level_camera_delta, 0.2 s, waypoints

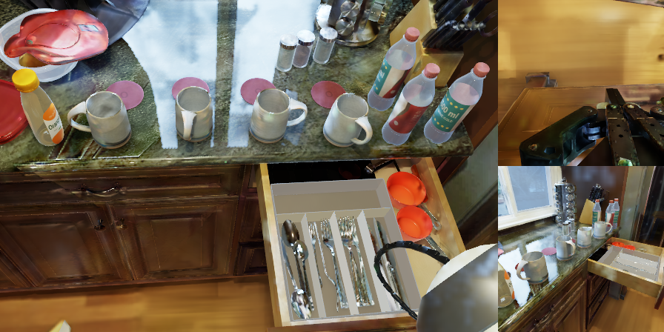R 501 930 202, -1 100 5, -100 -1 -7, 1. Camera 1091, 8 84 54, 100 -9 0

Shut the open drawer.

R508503504501499499499
